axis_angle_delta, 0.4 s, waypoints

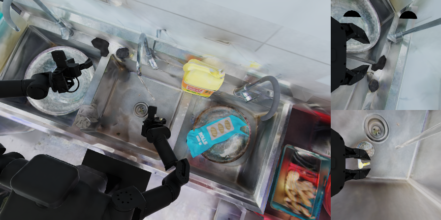R 397 -225 -197, 34 -15 -93, 12 -97 20, 34. L 545 291 113, 63 24 -74, 36 -93 0, 85. Camera 318 -288 1087, 12 4 -99, 34 -94 0

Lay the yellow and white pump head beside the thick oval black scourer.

right position: -0.1 -0.2 -2.4; rotation: -0.33 0.56 -0.76 0.1; gripper: 3.3
left position: 0.0 0.0 0.0; gripper: 8.5
